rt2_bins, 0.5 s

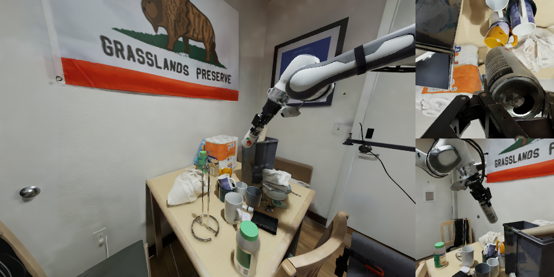R 606 -25 448, 53 -2 -85, 0 100 -3, 50. Camera 259 574 533, 77 -60 -21, -62 -79 1

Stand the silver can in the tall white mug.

0 120 182 106 120 165 177 110
